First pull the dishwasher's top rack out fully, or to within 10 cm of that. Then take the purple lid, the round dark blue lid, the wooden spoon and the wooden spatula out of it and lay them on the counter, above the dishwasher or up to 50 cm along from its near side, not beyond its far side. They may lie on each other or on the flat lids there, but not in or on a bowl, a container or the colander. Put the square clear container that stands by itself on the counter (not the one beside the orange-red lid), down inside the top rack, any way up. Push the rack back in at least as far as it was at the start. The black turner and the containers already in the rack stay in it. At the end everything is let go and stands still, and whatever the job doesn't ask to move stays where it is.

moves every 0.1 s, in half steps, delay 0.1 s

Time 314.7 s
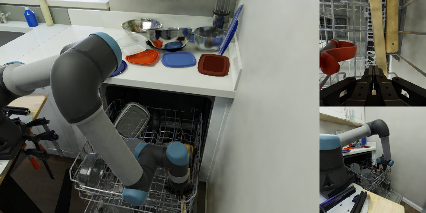C540 R517719355508600496598492484001

R510504499501498498499
R510504499
R510504499
R510504499
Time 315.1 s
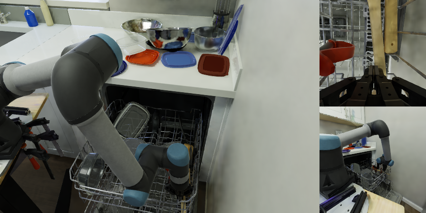C540 R518720354508600496598491485001

R510504499
R510504499
R508504498499498497499
R507504500
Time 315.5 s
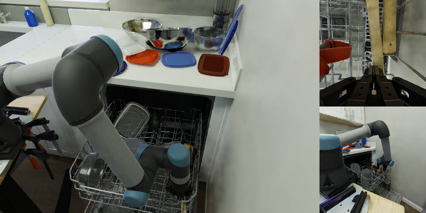C540 R519720354508600496598491485001

R507502500
R505502499
R504500500
R504500500
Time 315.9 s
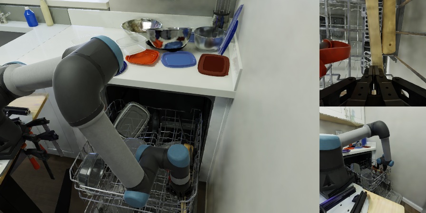C540 R519721354509599496598490485001

hold
hold
hold
R502502501500500500533
R503504499500498500533
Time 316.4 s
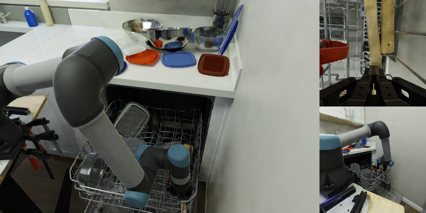C540 R520721354510599496598490486001

R503506499501498498533
R504508500499498497533
R505508499499498497519
R504508498
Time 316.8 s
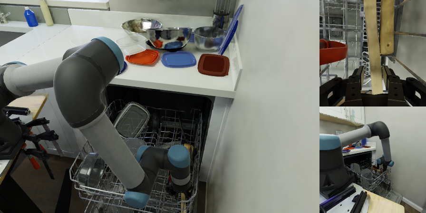C540 R520722354510599496598489486034

R504508498
R504506498
R504506498499498497500
R503506499
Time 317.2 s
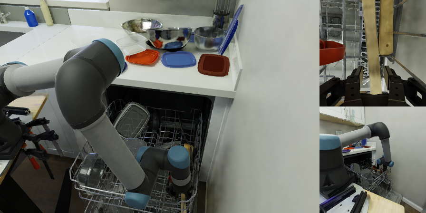C540 R521722354511599495598488487034

R501506498
R501506498
R501508498
R501508498499498497500
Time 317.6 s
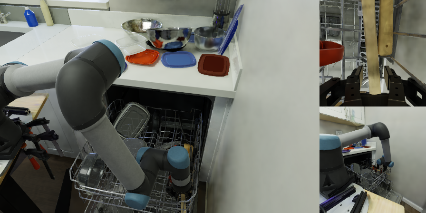C540 R521723354512599495598487488034

R501508498
R501508498
R501508498
R501508498499498497500
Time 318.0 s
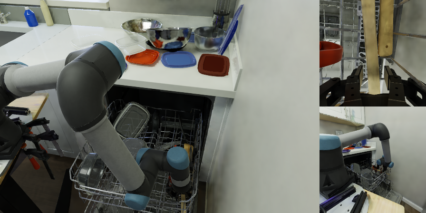C540 R521724354513599495598486488034

R501506498
hold
hold
hold
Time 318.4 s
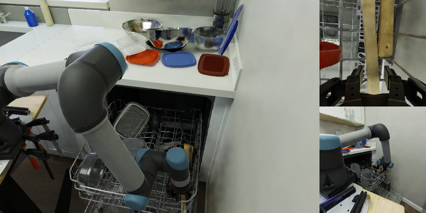C540 R522725354514599495598485489034

R499500497500500500466
R498500499500500500466
R498500499502500501466
hold
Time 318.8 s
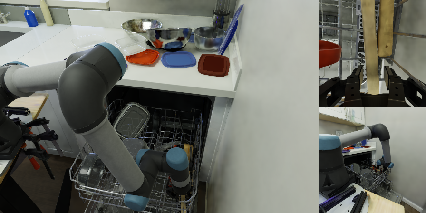C540 R522725354514599495598485489020

R499500502502500501480
R499500502500500500481
R500498500500500500481
hold
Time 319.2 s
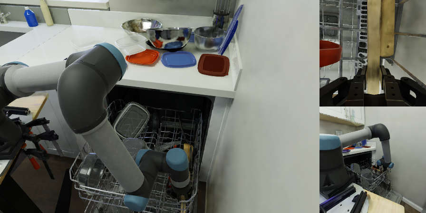C540 R521725354514599496598486489019

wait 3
R502496501501500498490
R503492502502500497490
R505490503506498494490
R505488503506498494490
R506488501507498492490
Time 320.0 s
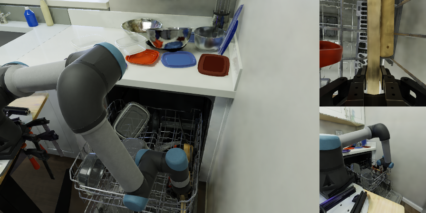C540 R522724354516599497598484489019

R506488501507498492490
R503488502506498494490
R501490503505500496490
R501490503503502499490
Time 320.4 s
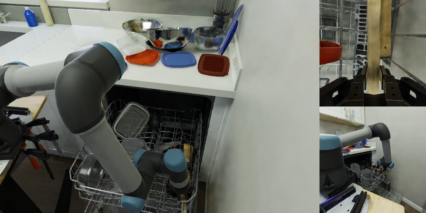C540 R522723354518598500598482490019

R499492502
R499492502502504501490
R498492503503504502490
R495492504502506504490
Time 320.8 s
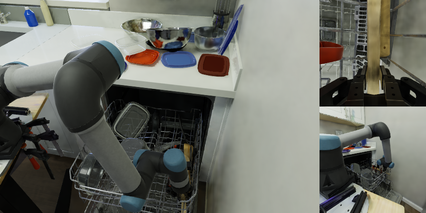C540 R522722354518598500598482488019

R494492503502506504490
R493492505503506506490
R491492504503506506490
R491494504503506506490
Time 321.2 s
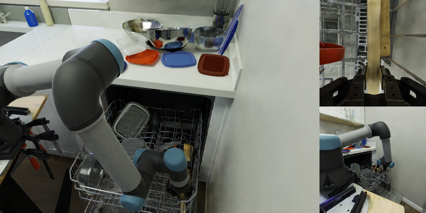C540 R521721355516599501598484486019

R491494504503506506490
R491494504500506507490
R490494506500506507490
R488494505501506510490
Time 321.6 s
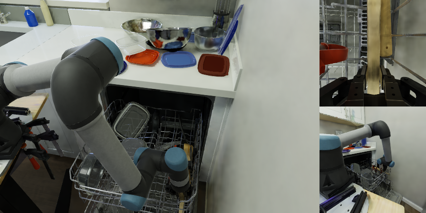C540 R520720355513599502598488483019

R488494505501504510490
R488494505501504510490
R488494505501504510490
R488492505501504510490
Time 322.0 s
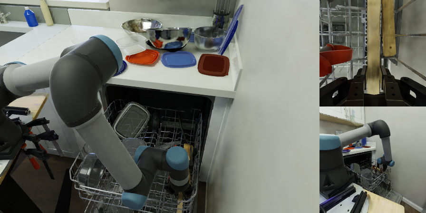C540 R518720356509600502598491482019

R491492504501504510490
R491492504499504511490
R491492504499504511490
R491492504499504511490
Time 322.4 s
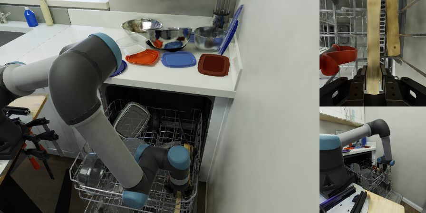C540 R516719356505600502598496480019

R491492504501502510490
R494492503500502507490
R495492501
R496492502
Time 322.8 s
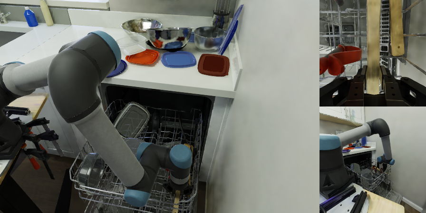C540 R515719357501600502598500479019

R497492501500500504490
R496492502
R496492502
R496492502
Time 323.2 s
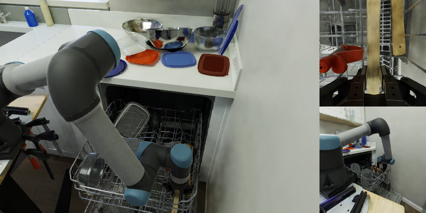C540 R514718357499600502598501479019

R496490502
R496492502
R495492504501500503490
R495492504
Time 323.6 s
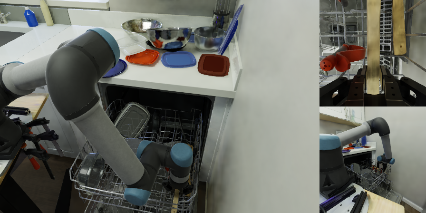C540 R514717357499600502598502479019

R495492504
R494492503
R494492503501500503490
R494492503
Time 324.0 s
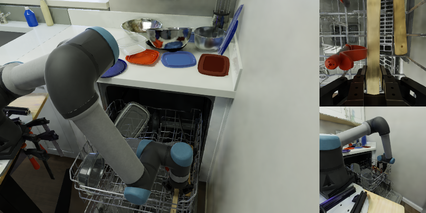C540 R513716357498600503598503479019

R494492503
R494492503500500504490
R494492503
R496490502500500500490
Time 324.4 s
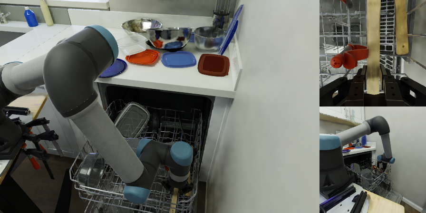C540 R512715357497600503598504479019

R498486503
R501482503500500493490
R501478503501500491490
R501478503499500490490
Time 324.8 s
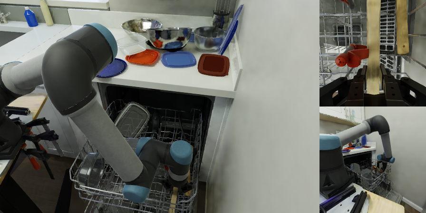C540 R512713358498600503598503479019

R501476503499500490490
R502476501499500490490
R502476501500500488490
R502476501500500488490
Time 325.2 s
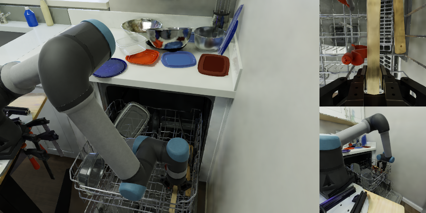C540 R512710358503600502598498479019

R502476501500500488490
R503470502501500491490
R505464503501500494490
R506466501
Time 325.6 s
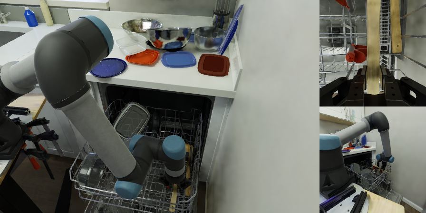C540 R512707358506600502598494479019

R508464502
R508460502
R508466502
R505462503
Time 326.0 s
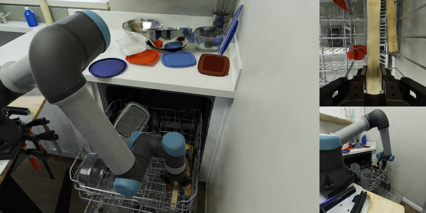C540 R513702358507600503598493479019

R504460505
R501456505498500499490
R501454505
R501452505497500501490
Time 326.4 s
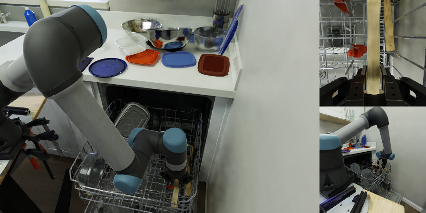C540 R514698358508600502598493479019

R501452505
R501450505
R501450505498500503490
R500462504
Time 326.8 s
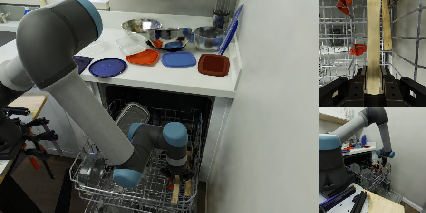C540 R514692359507600502598493479019

R500462504
R500462504
R501458505497500501490
R501454505
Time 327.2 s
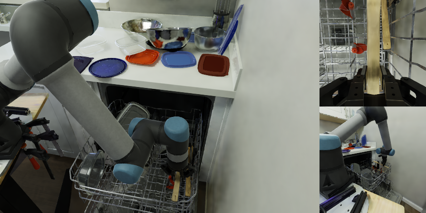C540 R514687359506600501598494479019

R501452505496500502490
R501450505
R500450504
R501450505
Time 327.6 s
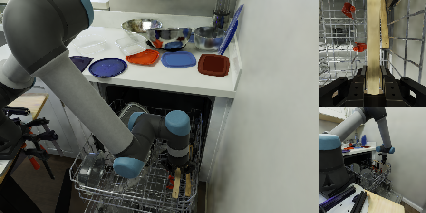C540 R514681360506600500598495479019

R500462504
R500474504
R501486503
R499492502
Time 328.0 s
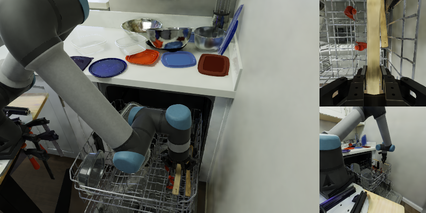C540 R514677360505600500598495479019

hold
hold
hold
hold
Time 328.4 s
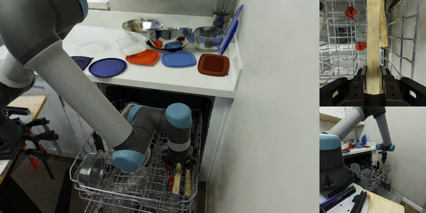C540 R514677360505600500598495479019

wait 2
R501490505499496502490
R506458517502488504490
R509410537506476506490
R509356556509464508490
R505308576513454510490
R495278589516448509490
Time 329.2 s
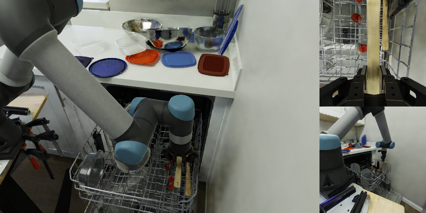C540 R515665365502600502599498490019

R483268594516446509490
R474284589515450506490
R474328570513460505490
R479382548508474502490
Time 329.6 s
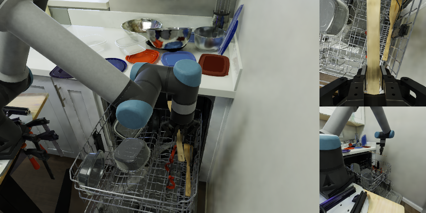C540 R512637377496600509599503513019

R489430528506484501490
R496462516503492499490
R500480507
R502488504
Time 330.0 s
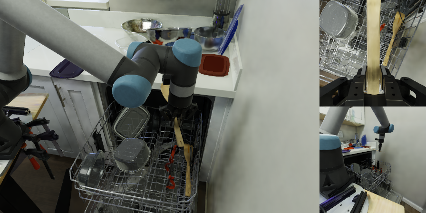C540 R510631379495599510598503517019

R503492502
R504496500
R504498500
hold
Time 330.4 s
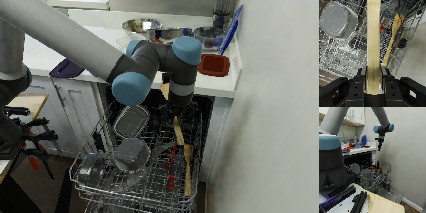C540 R511630379496599511598502518019

hold
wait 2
R500500512500496500490
R506492542500480496490
R512478588501460489490
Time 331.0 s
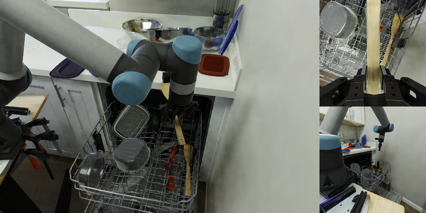C540 R511630380496599511598502519019

R517464643501434482490
R519446697502410476490
R512432742502392469490
R507442697501412475490
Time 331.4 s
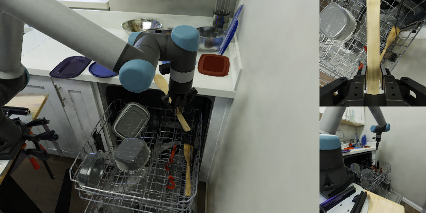C540 R513625398500599511588495546019

R496436717502404473490
R485432728501400470490
R471426744502394469490
R472440694501416475490
